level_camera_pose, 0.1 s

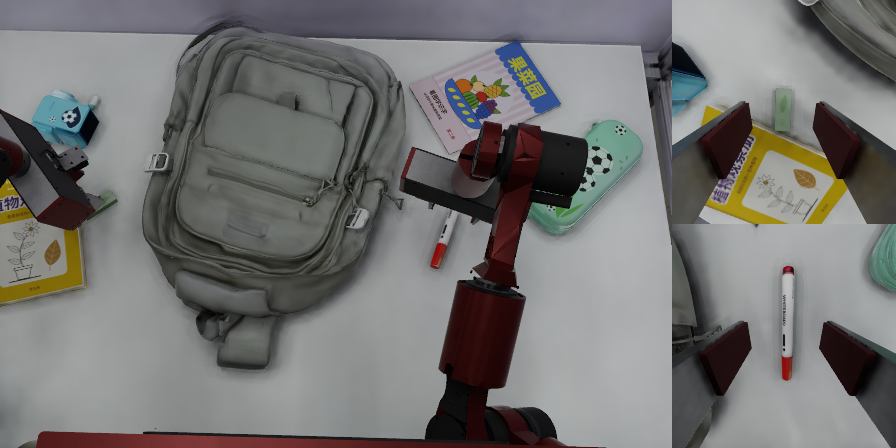R 171 899 358, 6 98 17, 93 1 -36, 57. L -367 902 387, 21 96 17, 62 0 -78, 51. Camera 969, 0 94 35, 100 0 0
R543725340506598517593501464057 L408726347521596517562500422051

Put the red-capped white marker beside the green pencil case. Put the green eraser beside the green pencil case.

L408726346521596516560500420049
